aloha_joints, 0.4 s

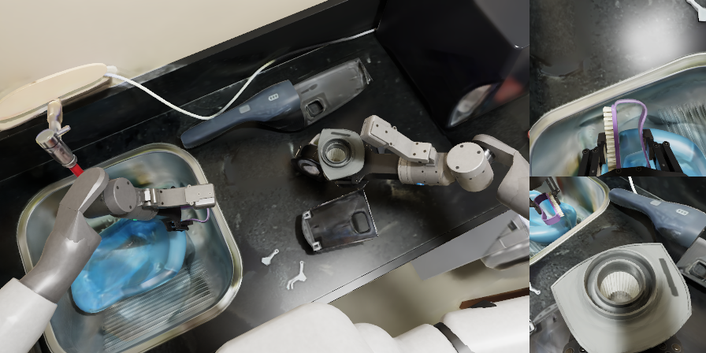R joints 47 107 -70 -126 72 8 24, 362 -254 150, 56 60 -58, 73 -68 0, 50. L joints -85 42 93 -95 -25 30 -61, 428 63 63, 2 -40 -92, -95 27 -14, 44. Camera 112 21 997, 32 -14 -94, -41 -91 0
[-1.475, 0.730, 1.626, -1.663, -0.440, 0.518, -1.060, 0.61, 0.818, 1.874, -1.219, -2.194, 1.258, 0.145, 0.415, 0.69]

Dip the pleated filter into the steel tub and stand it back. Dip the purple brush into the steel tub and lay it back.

[-1.483, 0.615, 1.621, -1.631, -0.452, 0.550, -1.074, 0.00, 0.757, 2.010, -1.304, -2.091, 1.263, -0.080, 0.549, 0.11]
